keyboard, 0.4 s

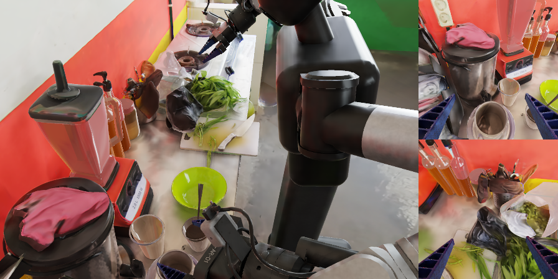R -30 539 1133, -78 59 -22, -17 14 97, 103. L -58 520 322, -81 28 52, 54 1 84, 103. Camera 823, -1 64 76, 100 1 0

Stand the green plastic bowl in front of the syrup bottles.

R> a13 f50 s65 k15 e3 l8
